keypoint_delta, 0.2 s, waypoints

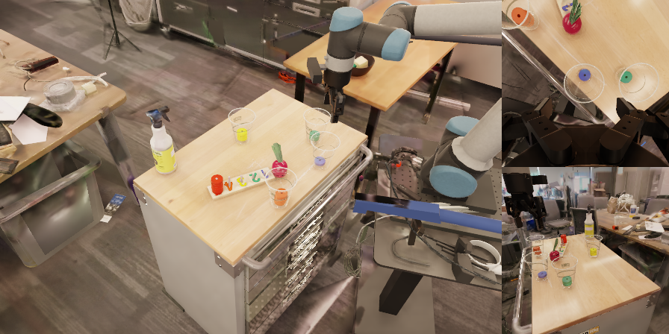R 238 738 968, 0 100 0, -8 0 100, 85. Camera 964, 0 71 70, 100 0 0

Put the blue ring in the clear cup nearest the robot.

done
